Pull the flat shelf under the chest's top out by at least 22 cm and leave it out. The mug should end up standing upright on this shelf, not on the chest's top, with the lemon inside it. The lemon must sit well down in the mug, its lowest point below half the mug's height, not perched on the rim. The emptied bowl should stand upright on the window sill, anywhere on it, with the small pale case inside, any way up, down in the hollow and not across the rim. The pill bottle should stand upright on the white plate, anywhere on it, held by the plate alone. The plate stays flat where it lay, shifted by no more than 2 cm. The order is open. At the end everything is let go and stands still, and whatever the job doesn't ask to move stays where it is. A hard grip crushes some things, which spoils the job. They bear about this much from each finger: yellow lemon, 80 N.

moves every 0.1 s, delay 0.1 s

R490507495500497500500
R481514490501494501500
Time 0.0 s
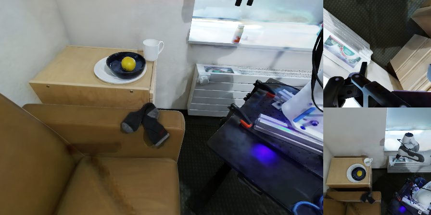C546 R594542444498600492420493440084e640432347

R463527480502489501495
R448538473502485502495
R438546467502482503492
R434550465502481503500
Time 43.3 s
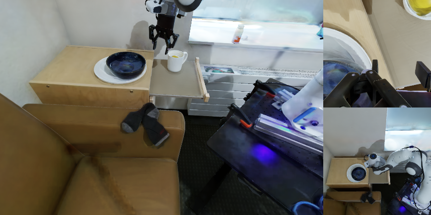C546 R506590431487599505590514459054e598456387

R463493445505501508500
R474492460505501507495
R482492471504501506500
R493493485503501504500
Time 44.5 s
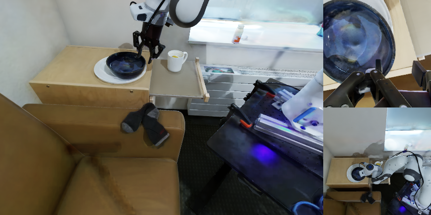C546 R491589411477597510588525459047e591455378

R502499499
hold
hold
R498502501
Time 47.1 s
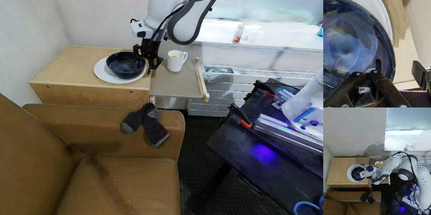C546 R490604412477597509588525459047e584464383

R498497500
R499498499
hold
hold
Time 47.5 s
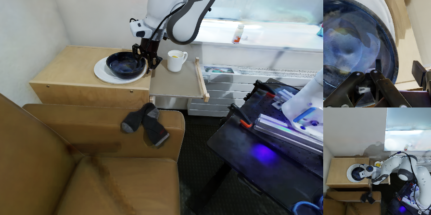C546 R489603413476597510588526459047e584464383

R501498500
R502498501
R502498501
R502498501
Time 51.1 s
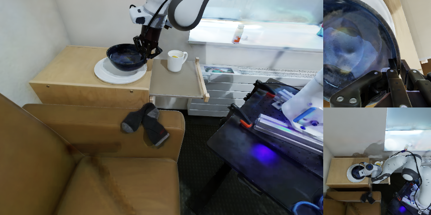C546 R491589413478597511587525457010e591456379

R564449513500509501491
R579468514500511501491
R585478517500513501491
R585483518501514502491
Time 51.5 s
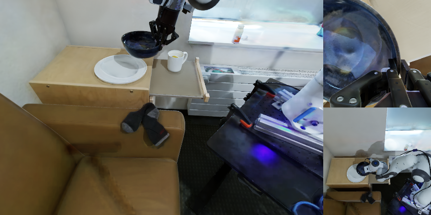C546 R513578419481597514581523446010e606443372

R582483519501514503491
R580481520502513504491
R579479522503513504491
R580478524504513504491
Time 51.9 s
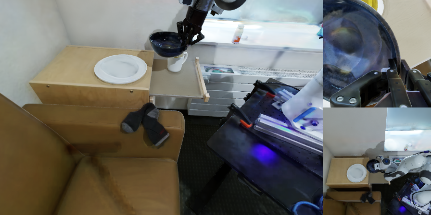C546 R541578423484598514571521433010e616437364

R580478525504514503491
R580478526504514503491
R579478527505514503491
R577479528505513503491
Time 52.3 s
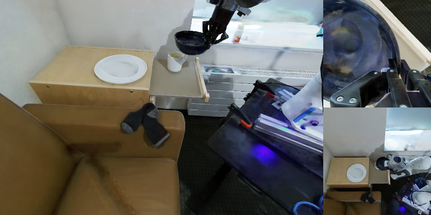C546 R565578428487598516561521424010e624434357

R577479529505513503491
R577480530505513503491
R577480532505514503491
R577480535505514503491
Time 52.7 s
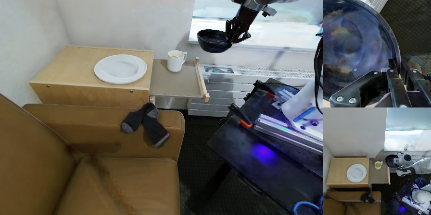C546 R591577434490598518548521415010e631432352

R577480538505514503491
R577480542505514503491
R577481545505514502491
R575482551505514502491
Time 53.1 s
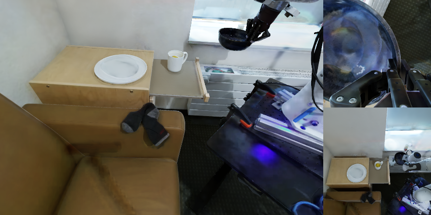C546 R617577440493598520533521408010e636432351

R575482557505513501491
R574484565504513501491
R575488569503514500491
R574492575502514500491
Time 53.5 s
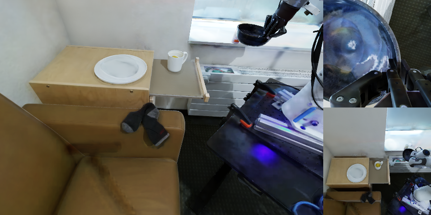C546 R642573452495597524515525404010e639433355

R574495579501514500491
R572497584501513500491
R570497587501512499491
R568497590501512499491
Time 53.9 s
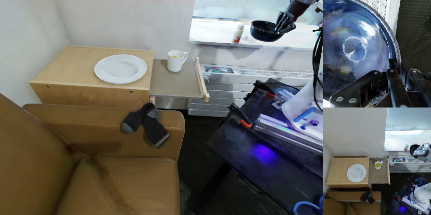C546 R663573468500597524499524403010e640436369

R567497591502512499491
R566497592502513500491
R566497592502513500491
R560502587502513500491
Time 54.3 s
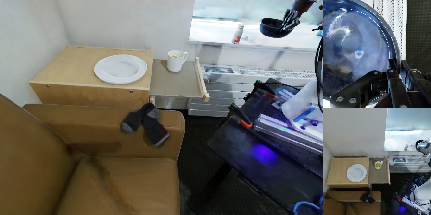C546 R681574484504597524488524404010e641443383

R553508582502512500491
R536520566503508501491
R522530552503505501491
R509536539503502501491
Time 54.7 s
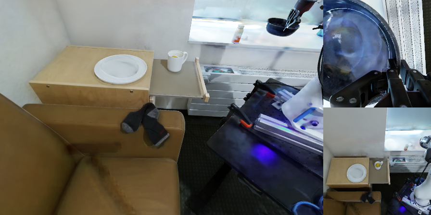C546 R696578499507597522476523406010e644453398

R501536532503500501491
R499527529504499501491
R499519528505499501491
R500509528506498501491
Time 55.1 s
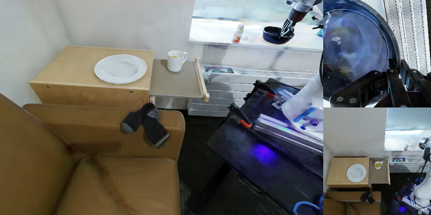C546 R698591501507598520474521406010e646461405

R500504526505498501491
R499504523504497501492
R499506522504497501492
R499507522504497501492
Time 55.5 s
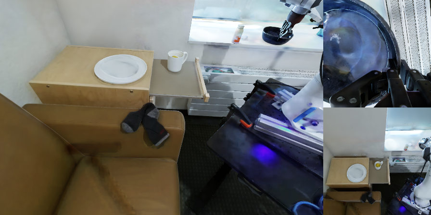C546 R698592503508597521473523406009e646463406

R499509521504497501492
R499509521503497501492
R498508520503497501492
R498508520503497501492
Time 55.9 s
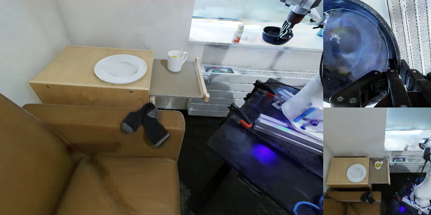C546 R698592503508597522473523407009e647463407

R498508519503497501492
R498508519503497501492
R498508519503497501492
R498508518502497500492
R498507514
R498507511
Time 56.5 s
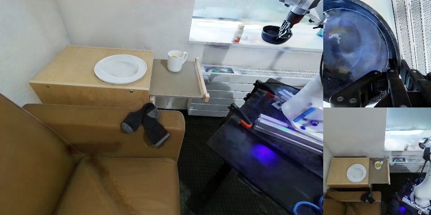C546 R698593506507597524474525407009e647464408

R499506507
R499506503
R499506501
R499506499
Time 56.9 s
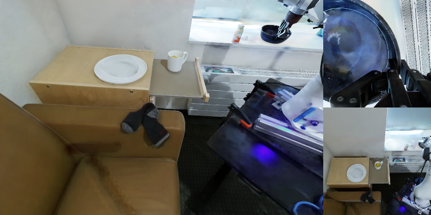C546 R698593508507596525475526407009e647465409

R500505498500500500525
R501504498500500500525
R500490494500500500525
R499474491500500500516
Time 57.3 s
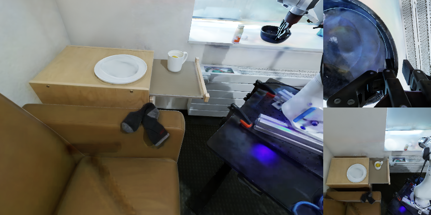C546 R698594508507597525475526407024e647465409

R492458494499499500508
R484447495498498501500
R463454505493494501515
R446465514489492501511
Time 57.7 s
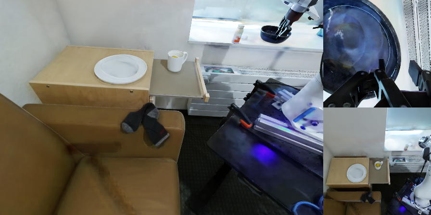C546 R696589509506597525477526406038e646464408

R432478527486491501523
R426487537484490500514
R433493540484490499523
R443498542485491498512
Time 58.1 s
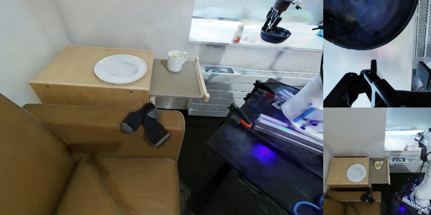C546 R670583518498599512490511401062e639466410

R460500535488493497514
R474499529490495497505
R491496518494498496500
R502491510496501496500
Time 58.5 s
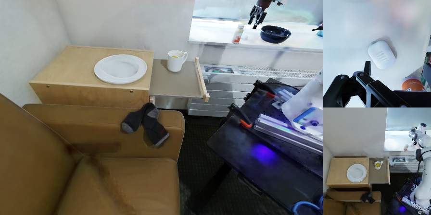C546 R657586527496600503498503400076e636475416

R508488503497502496500
R509486498497503496500
R509485497498503496500
R508485496498503496500
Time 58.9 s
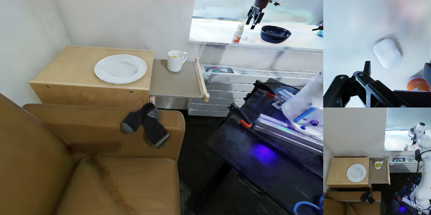C546 R657586529497600501499501400076e636479418

R505487496498502497500
R503490496
R502493496
R501496497
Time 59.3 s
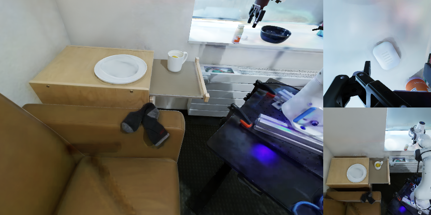C546 R658583529499600500497500400076e636479417

R500498497
R500500497
R499501497
R499502497
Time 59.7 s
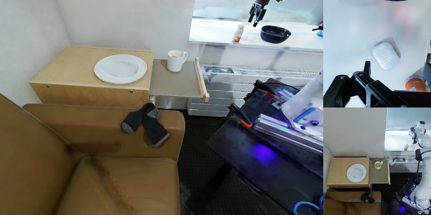C546 R658583529499600500497500400076e636479417

R499502497
R499501498
hold
hold
hold
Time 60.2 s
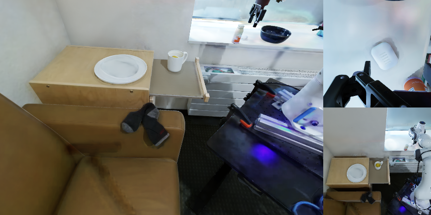C546 R658583528499600499497499400076e636478417

hold
hold
hold
hold
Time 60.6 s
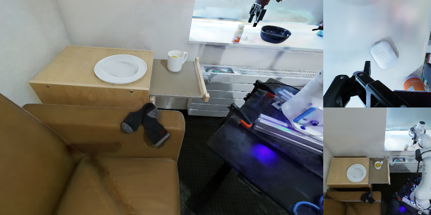C546 R658583528499600499497499400076e636478417

hold
R499503503501492499500
R497504504501485499500
R494507506501475500500
R491509507501468500500
R490512509501465501500
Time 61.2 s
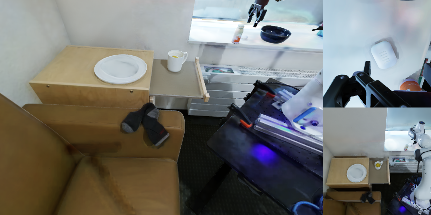C546 R657583528501600499511499401076e636478417

R491515510501464501500
R494522510501471502500
R497528510501477502500
R500540510501486502500
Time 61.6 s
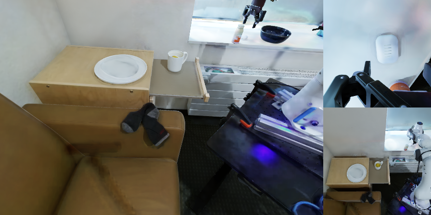C546 R654587529502600500545499411076e636480418

R502549509501491501500
R502549510501495501500
R502545510501497501500
R502530511501498502500
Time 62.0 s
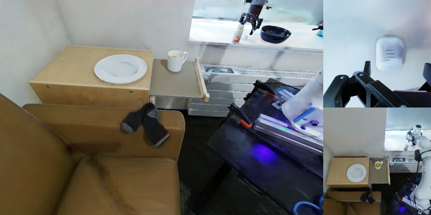C546 R654597529502600500549499413076e636484420

R502516513501498502500
R502506513501498502500
R501502513501498502500
R501503511501498502500
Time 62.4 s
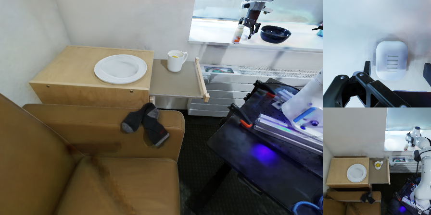C546 R654602529503600500550499413076e636487421

R501505509501498503500
R502505508
R502502508
R500498508
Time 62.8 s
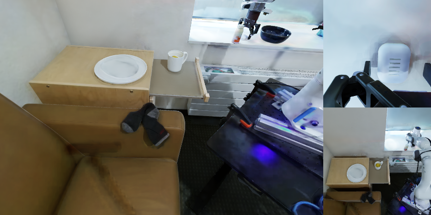C546 R654604530501600500551500414076e638489421

R498496506
R496495503
R497497500
R499499498
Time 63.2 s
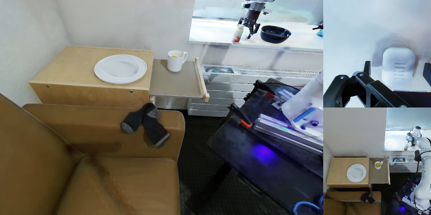C546 R654603532500600501551501414076e639491422

R500500497
R500500497
R500500497
R500500498
R500500498
R500500498
R500500498
R501500498
R501500498
R501499498
R501499499
hold
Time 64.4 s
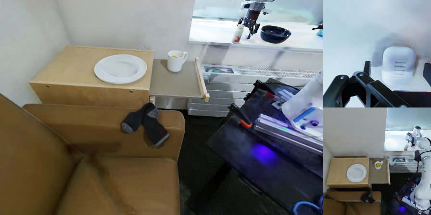C546 R654604532500600501552501414076e639491422

R500498500
R499498500500501500460
R499498500500501500460
R499498500500501500460
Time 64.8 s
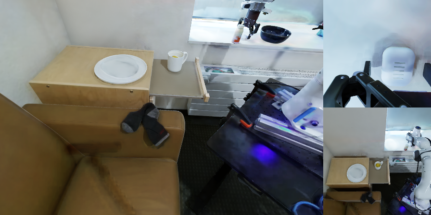C546 R654604532500600501552500414068e638491422

R499498500500501500460
R500499499500501500460
R500499499500501500460
R500499499500501500460
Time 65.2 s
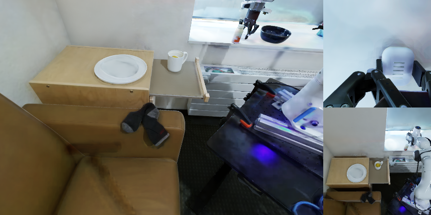C546 R654603532500600501552500414045e638491422

R500499500500500500460
hold
hold
hold
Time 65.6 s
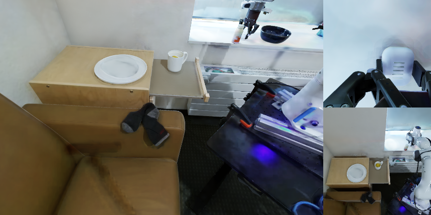C546 R654603532500600501551501414045e638489421

hold
R500487500
R500473500
R500452499
R500436498
R510434495500505500490
R519438493501510500490
